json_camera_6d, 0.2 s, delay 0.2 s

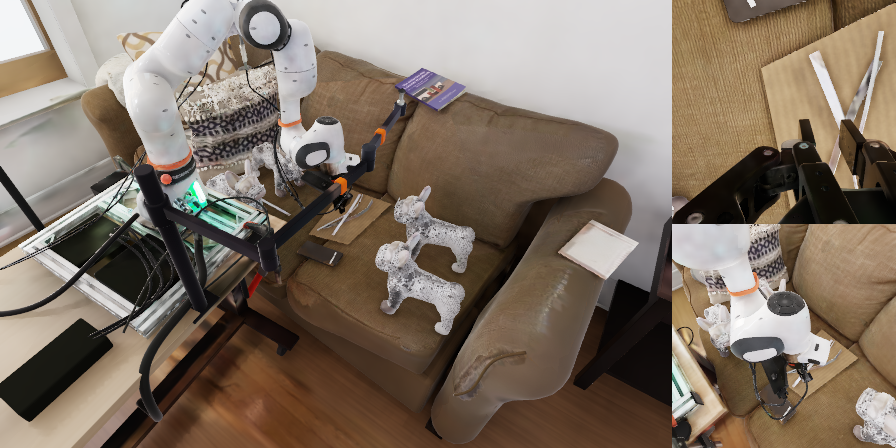R 12 -56 1448, 11 75 65, -68 -43 60, 25. Camera 1138, 0 -70 -71
{"arm": {"position": [0.012, -0.056, 1.448], "rotation": [-0.725, 0.508, -0.465, -0.681, -0.426, 0.596], "gripper": 0.025}}

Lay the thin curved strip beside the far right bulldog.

{"arm": {"position": [0.004, -0.059, 1.445], "rotation": [-0.721, 0.502, -0.477, -0.687, -0.427, 0.589], "gripper": 0.024}}
